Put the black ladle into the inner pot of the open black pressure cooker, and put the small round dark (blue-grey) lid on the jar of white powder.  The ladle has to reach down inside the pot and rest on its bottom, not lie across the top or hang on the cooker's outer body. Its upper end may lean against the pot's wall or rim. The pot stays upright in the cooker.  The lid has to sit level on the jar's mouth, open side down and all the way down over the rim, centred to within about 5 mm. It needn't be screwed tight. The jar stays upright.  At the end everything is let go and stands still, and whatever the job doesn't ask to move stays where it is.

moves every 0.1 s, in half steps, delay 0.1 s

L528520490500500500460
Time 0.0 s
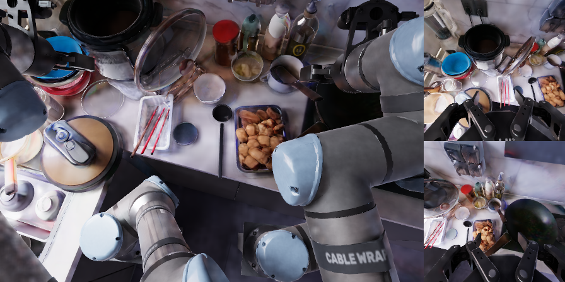C570 R561622331506588547600497492088 L416623344505589545600499491088

L555542482502500501460
L591568470503498499460
L617588460
L633602456504498500460
L642608451504498500469
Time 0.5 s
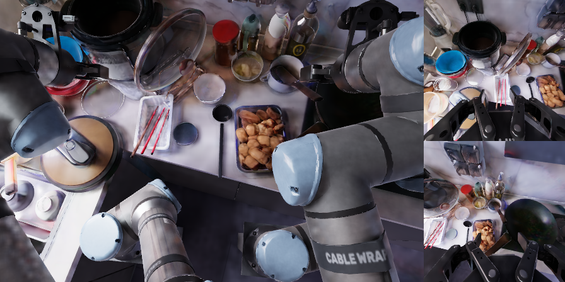C570 R561622331506588547600497492088 L426630341505589546600499491056

L647612450504498500485
L651614447504498500486
L651614447504496500489
L652614445504496500500
L652614445504496500500
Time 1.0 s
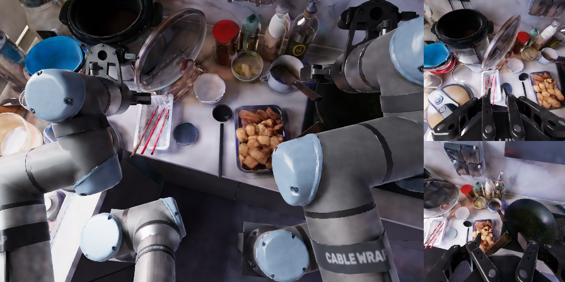C570 R561622331506588547600497492088 L448646334504588548600500492033

L652616445
L652616445504498500500
L652616445504498500500
L652616445506498501500
L652618445506498501500
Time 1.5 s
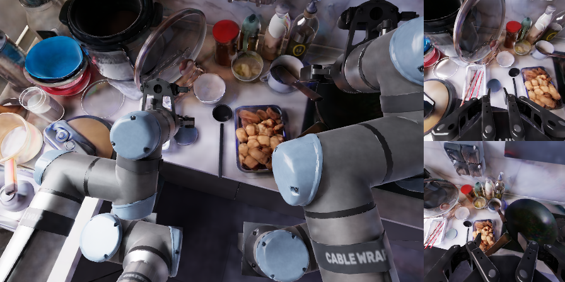C570 R561622331506588547600497492088 L471663326503587550600500494033

L646624444504498500500
L640630446504498500500
L626642447
L613652450504498500500
L583668456
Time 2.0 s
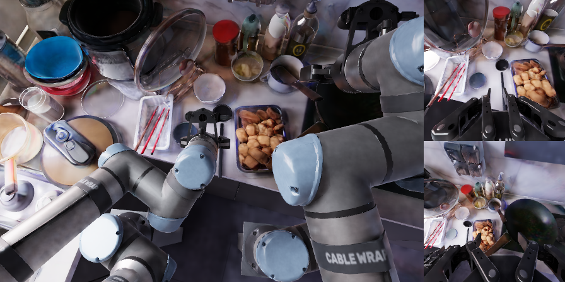C570 R561622331506588547600497492088 L492682319503586552600500495033

L558678461
L533670468
L516656475
L505612482
L499572488
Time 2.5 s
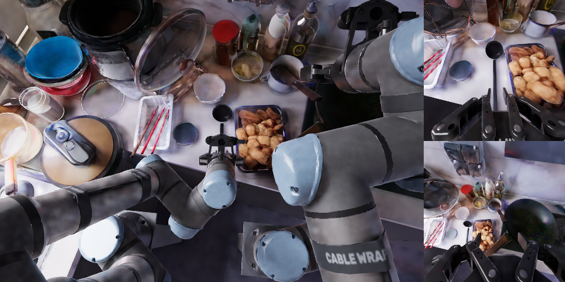C570 R561622331506588547600497492088 L501705314502585553600500495033

L498540492
L498520495
L499510497
L499504497
L500502500
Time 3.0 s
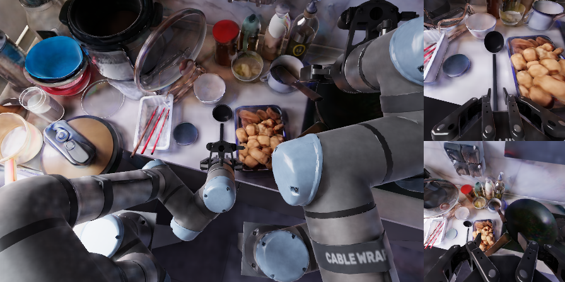C570 R561622331506588547600497492088 L501714313502585553600500495033

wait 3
L496508498
L493520496
L491528495
L492532494
L493530496
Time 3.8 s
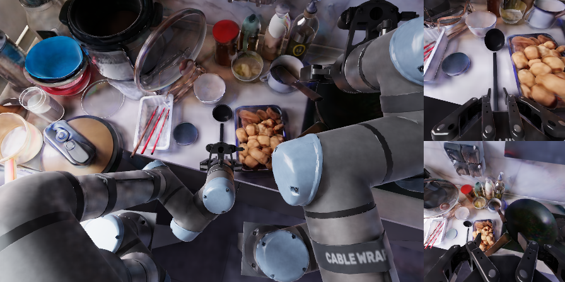C570 R561622331506588547600497492088 L501716312502585553600500495033

L495528497
L496522498
L498518499
L500512500500502500467
L500506500500502500467
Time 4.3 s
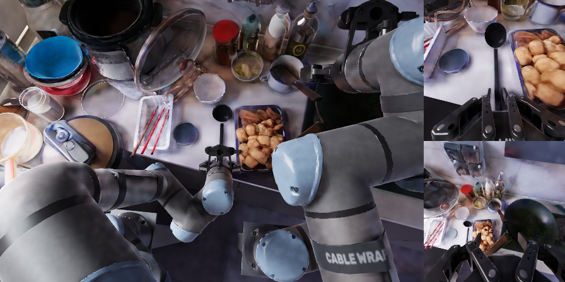C570 R561622331506588547600497492088 L500720312502585553600500495033

L500504500500502500467
hold
L500500500500500500474
L500500500500500500486
L500500500500500500486
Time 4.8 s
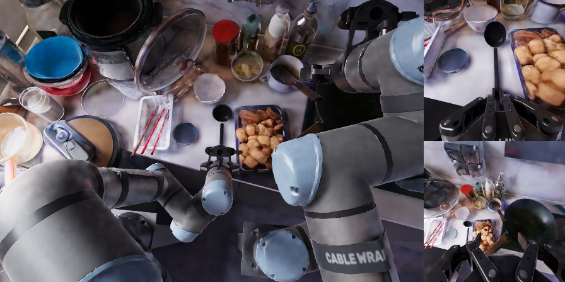C570 R561622331506588547600497492088 L500721312503585553600500494014

L500500500500500500486
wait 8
L500464500
L500428500
L500380500
L502344501
L497322501
L493308501
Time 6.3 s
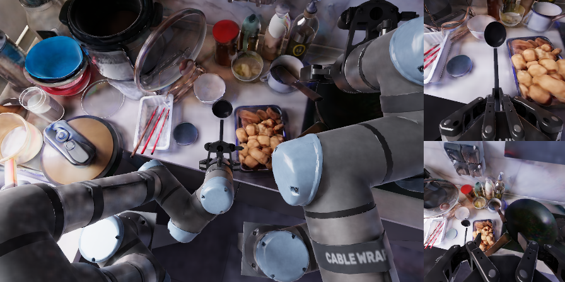C570 R561622331506588547600497492088 L500709312502585553600501494014

L481304501501494498490
L469302504501492498490
L450304505501486498490
L435308506501482498490
L421314508501478498490
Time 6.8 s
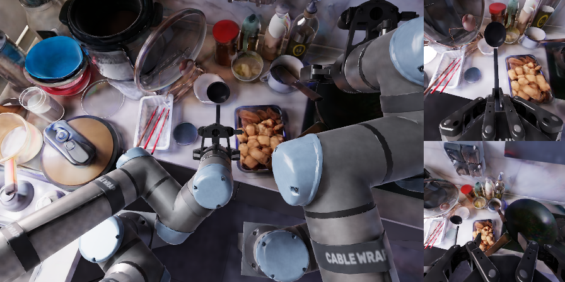C570 R561622331506588547600497492088 L497681313501585553600500497014

L408318510500474500490
L397326510500472500490
L387330512500468500490
L380338517500466500490
L376342524498466499490
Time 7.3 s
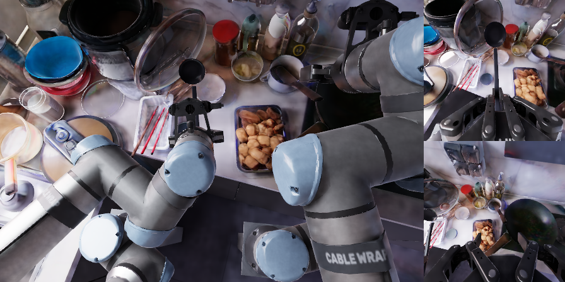C570 R561622331506588547600497492088 L483654314494585552599500511014

L373352543496464498490
L372360556493464496490
L375376580489466494490
L378388600486466492490
L386408623482470491490
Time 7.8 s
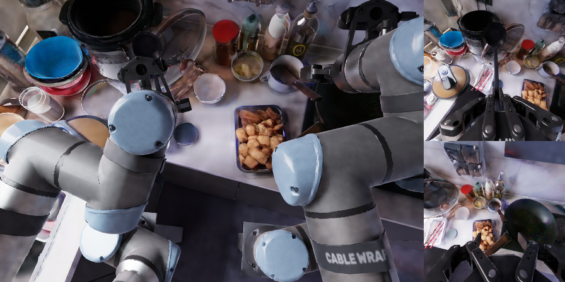C570 R561622331506588547600497492088 L465633322486587548596500529014

L395424641479472489490
L404444657475474487490
L412460668474476486490
L421474676472478485490
L428486681470480484490
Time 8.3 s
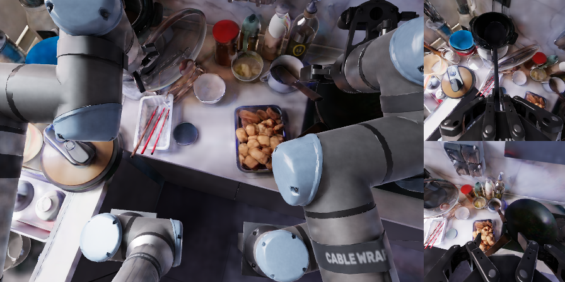C570 R561622331506588547600497492088 L449623343485593535590499543014

L431494683468482483490
L433502684467484482490
L433510684465484481490
L433516684462486477490
L434530678457488475490
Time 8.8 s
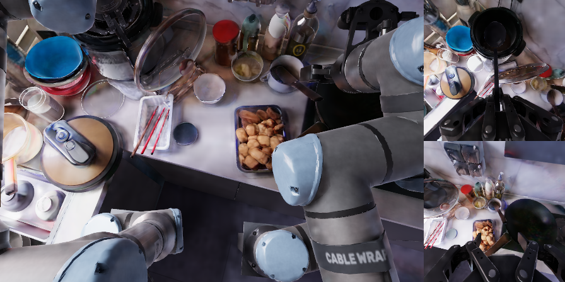C570 R561622331506588547600497492088 L439622370491598517586499551014

L432540672454488471490
L436556652451492469490
L439568635448494465490
L441590618446496464490
L445608607446498464490
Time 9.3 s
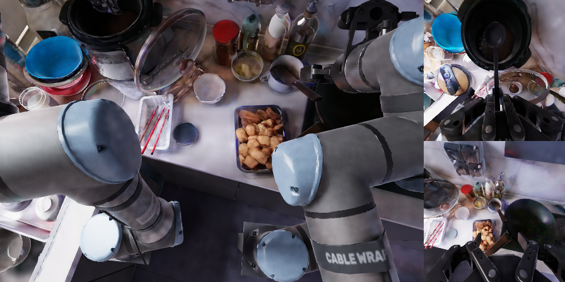C570 R561622331506588547600497492088 L430629395505600492583500556014

L449632591452500467490
L454652577457500470490
L463648560467500478490
L471638546475500482490
L480616528485500490490
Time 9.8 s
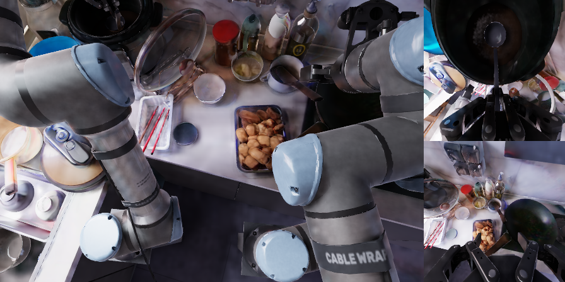C570 R561622331506588547600497492088 L423646407520593470583500556014

L488598518492500494490
L493568510
L497544505
L499524502
L499512502
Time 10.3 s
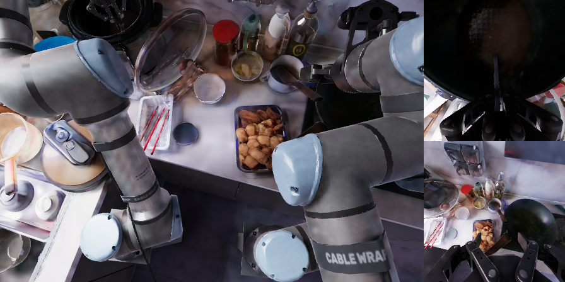C570 R561622331506588547600497492088 L421661411525590464583500556014

L499506502
hold
hold
hold
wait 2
L500498500500500500520
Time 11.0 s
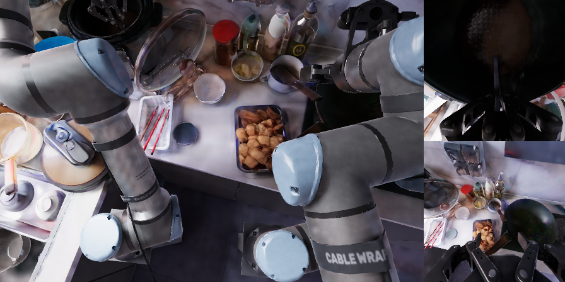C570 R561622331506588547600497492088 L420663411525590464583500556014

L500498500500500500520
L500498500500500500520
L500498500500500500520
L500498500500500500519
hold
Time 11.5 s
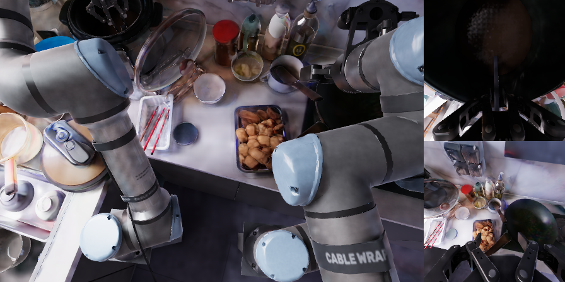C570 R561622331506588547600497492088 L420663411525590464583500556032

hold
hold
hold
hold
hold
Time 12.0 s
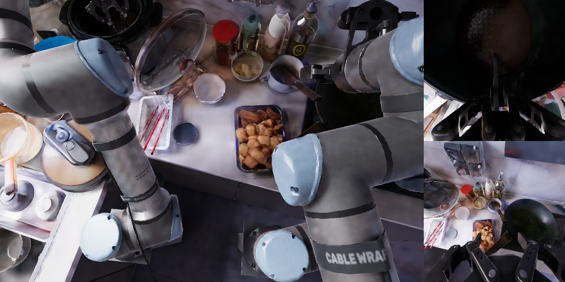C570 R561622331506588547600497492088 L420662411525590464583500556033

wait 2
L500464500506500506500
L500426500515500510500
L499380490525498518500
L499344481533498522500
L498358436533496522500
L498382394531492523500
L497424353526490519500
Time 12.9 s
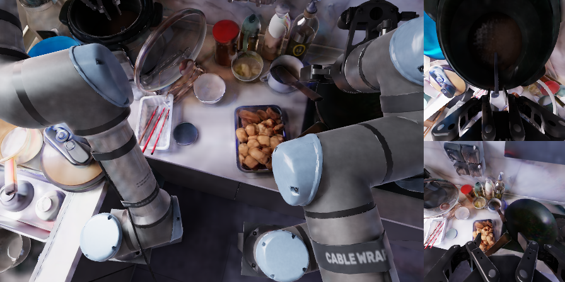C570 R561622331506588547600497492088 L420646409517595475582500557033

L495460327521488516500
L495486311517486514500
L497504303514486512500
L509520301512484511540
L520532302512484511540
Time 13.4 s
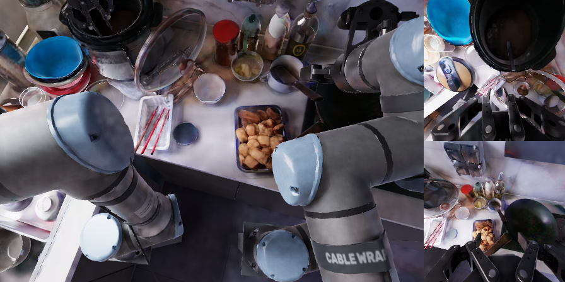C570 R561622331506588547600497492088 L419639384510599487579500562033

L541552313512484511540
L558568325512484511540
L579588345510484510540
L595602361510484507531
L611614382508486506515
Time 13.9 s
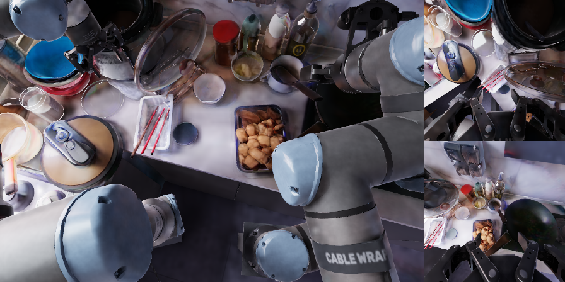C570 R561622331506588547600497492088 L426647357506600493573500568073

L621620402506486506515
L629626420506486506512
L635630434504488505500
L639632443504488505500
L641634449504488505500
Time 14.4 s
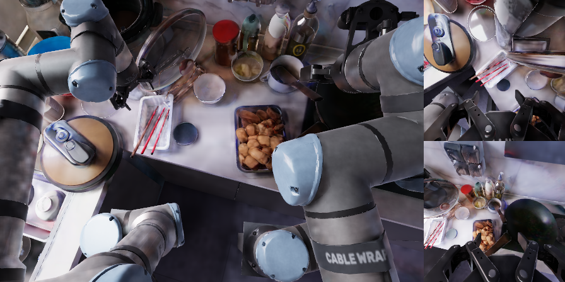C570 R561622331506588547600497492088 L444665343503600497568500573088

L639638452504488505500
L637642456504488505500
L626650459503490504500
L616658462503492504500
L590672469501494503500
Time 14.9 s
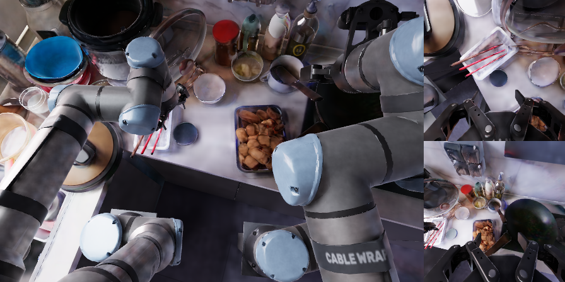C570 R561622331506588547600497492088 L465686336501600499563500577088

L565682476
L539674482
L522660489
L509616491
L504576493
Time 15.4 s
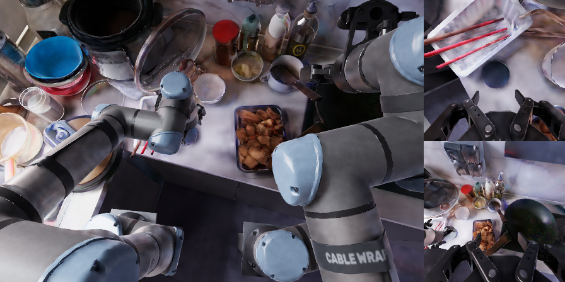C570 R561622331506588547600497492088 L475712334500600500562500579088

L501542494
L500520496
L499510497
L501504498
hold
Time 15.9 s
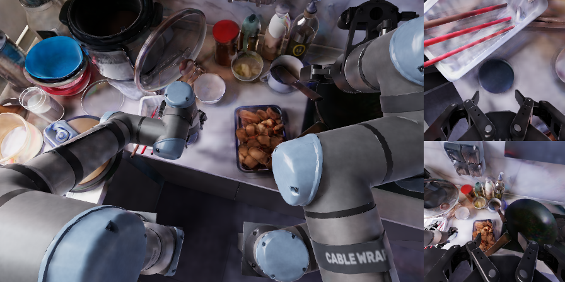C570 R561622331506588547600497492088 L475719333500600500562500579088

hold
hold
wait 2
L499496502
L499496502
hold
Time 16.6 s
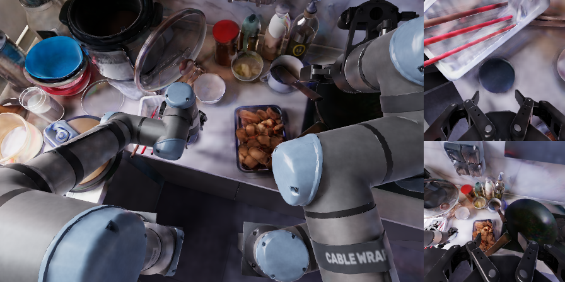C570 R561622331506588547600497492088 L475719333500600499562501579088

hold
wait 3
L499516502
L496532503
L495540502
L493542501
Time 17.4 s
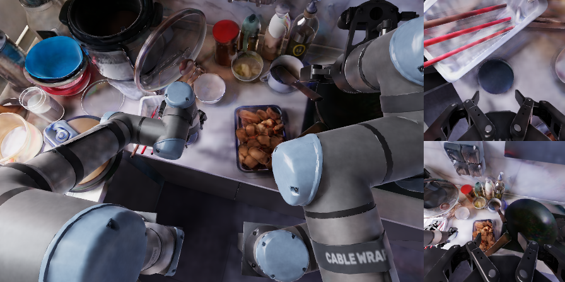C570 R561622331506588547600497492088 L475720334500600500562500579088

L488534505
L484526509
L481516510
L481510510
L486508506
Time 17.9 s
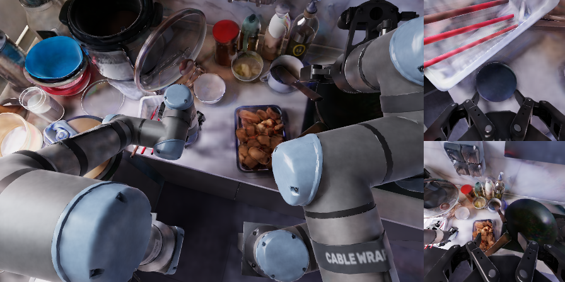C570 R561622331506588547600497492088 L473724335500600500562500579088

L492506502
L496504500500498500460
L498504499500500500460
L499504497500500500460
L499504497
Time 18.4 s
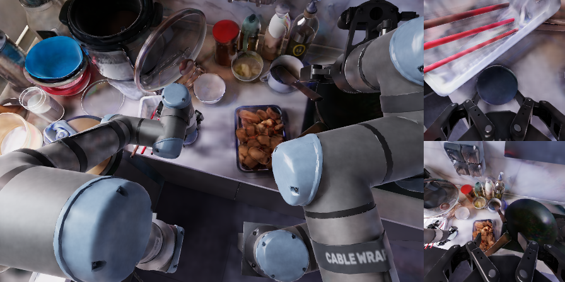C570 R561622331506588547600497492088 L472725336500600500562500579087

L500504496500500500460
L498504495500500500460
L498504495499500502460
L498504495
L498502495
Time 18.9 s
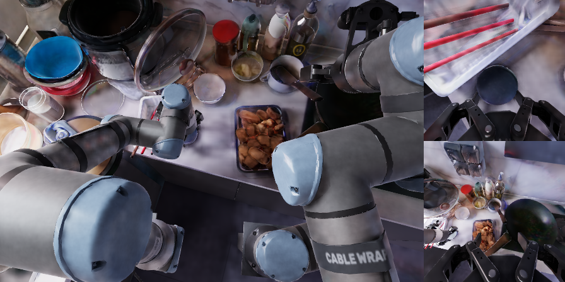C570 R561622331506588547600497492088 L472725336500600501562499579086

L498502495
L500502496
L500502496
L500502496
L500502496
L502502496
L502502496
L502502496
L502502496
L500502496
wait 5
L506466494
L509428491
L516382488
L519344490
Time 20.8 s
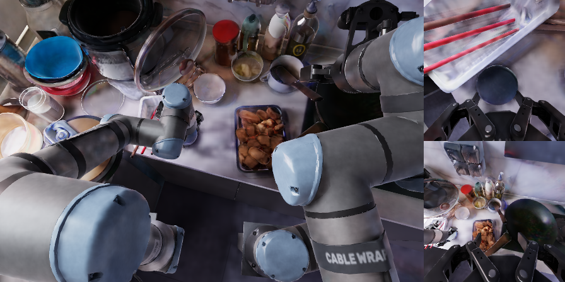C570 R561622331506588547600497492088 L472722335499600500562501579086

L501326489
L481316490
L435340499504498502490
L393364508504498505490
L355402515506498506490
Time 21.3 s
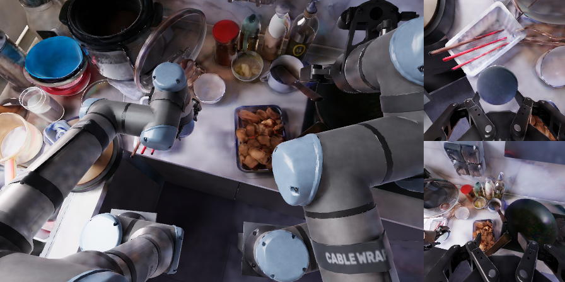C570 R561622331506588547600497492088 L470698334499600500561501579086

L331430523506498506490
L318452527507498508490
L310464528507498508490
L306474527505498507490
L304478526505498507490
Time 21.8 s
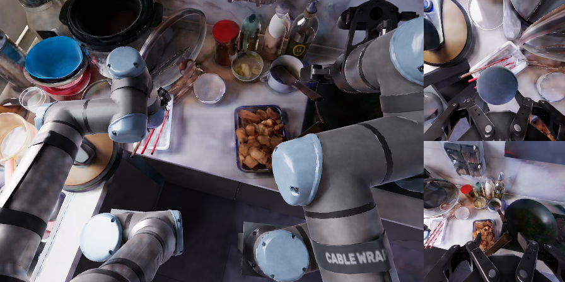C570 R561622331506588547600497492088 L446687337496600503561500580086

L302482525505498507490
L301486525507498508490
L301488525507498508490
L299490524507498508490
L300494522507500508490
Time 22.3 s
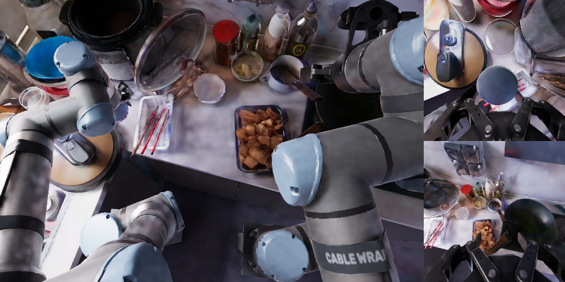C570 R561622331506588547600497492088 L416684341492600506560500580086

L299494524506500510490
L299496524506500510490
L299498524506498510490
L299500524507498508490
L297500523507498508490
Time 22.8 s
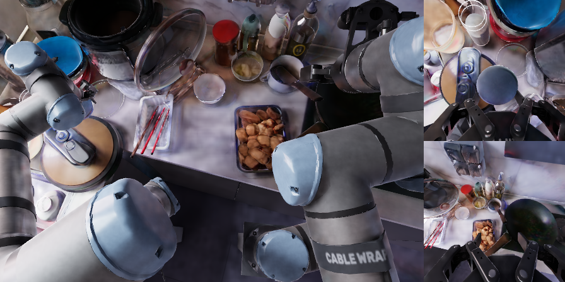C570 R561622331506588547600497492088 L386684345488599509559500580086

L317500520507498508490
L337500517505498507490
L382500512504498505490
L423500508
L456498506
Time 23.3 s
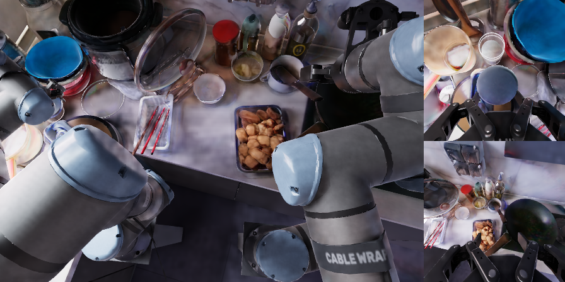C570 R561622331506588547600497492088 L361684348484598511558500581086

L478498504
L489498503
L495498502
hold
hold
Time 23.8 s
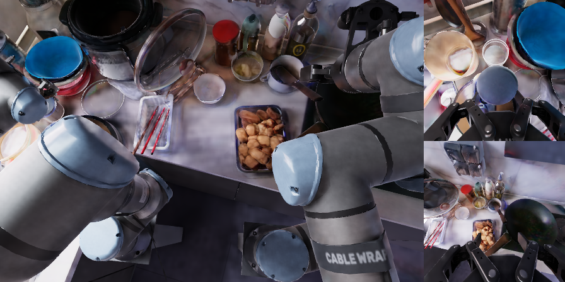C570 R561622331506588547600497492088 L356684348484598512558500581086

hold
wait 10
L476512515
L453526532
L431536547
L413542560
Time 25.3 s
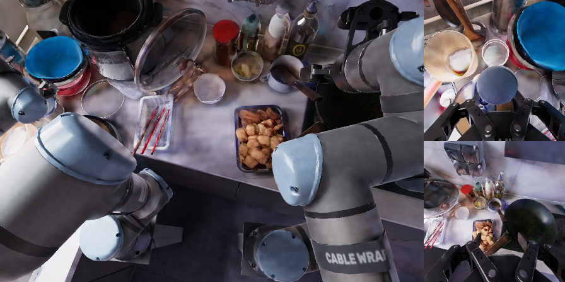C570 R561622331506588547600497492088 L355686349484598512558500581086

L410540563
L410536563
L424524552
L438516544
L452508533
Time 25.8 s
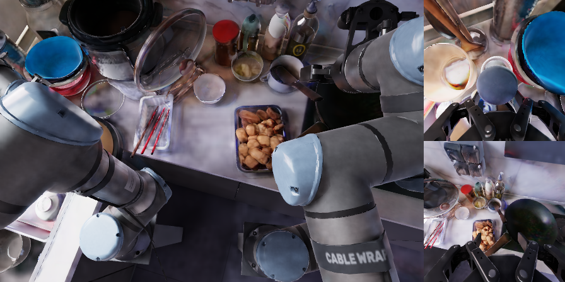C570 R561622331506588547600497492088 L343691358484598512558500581086

L463504526
L476504519496502495490
L484506512491502488490
L493508505485500481490
L497508501484500475490
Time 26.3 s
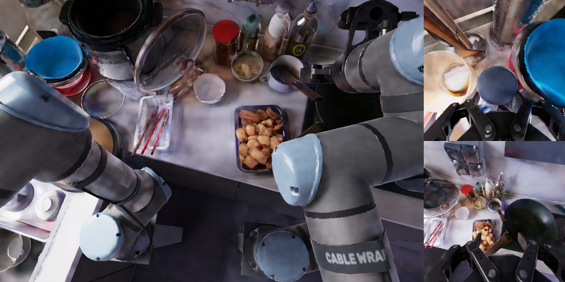C570 R561622331506588547600497492088 L338692361486598510558500581086

L500510500482500474490
L503512499482500474490
L502510501487500482490
L500506500491500486490
L499504502495500493490
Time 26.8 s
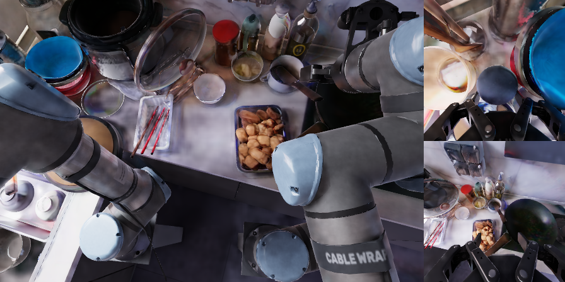C570 R561622331506588547600497492088 L338694361498600501558500581086

hold
hold
hold
hold
hold
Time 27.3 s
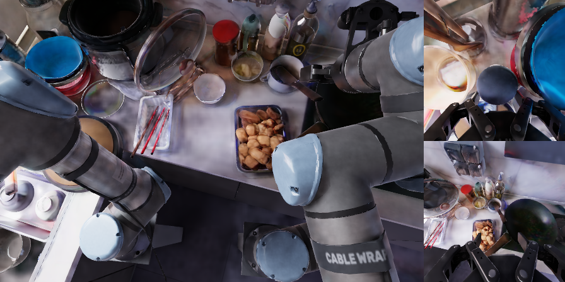C570 R561622331506588547600497492088 L338694361500600500558500581086

hold
hold
L500500500500500500514
hold
hold
hold
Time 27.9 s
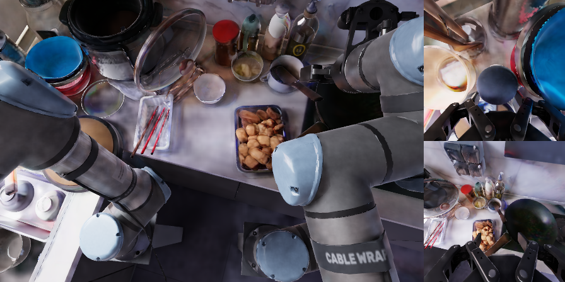C570 R561622331506588547600497492088 L338694361500600500558500581086

hold
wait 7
L522488485
L541474470
L553438460
L558408459
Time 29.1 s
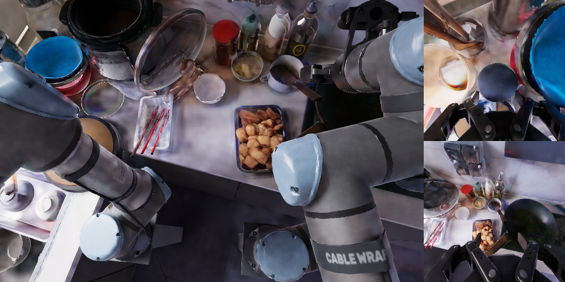C570 R561622331506588547600497492088 L340693360500600500558500581088

L554398463
L547396468
L533424477
L518446487
L511470492
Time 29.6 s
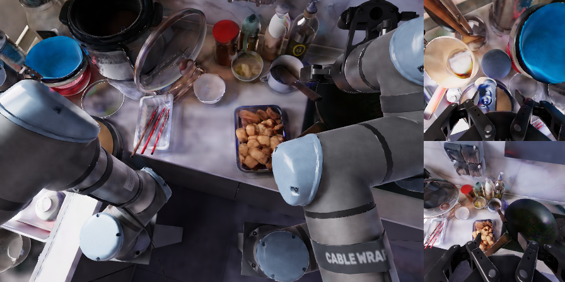C570 R561622331506588547600497492088 L347680354500600499558500581088

L504484497
L503490499
L500494500
L500496500
hold
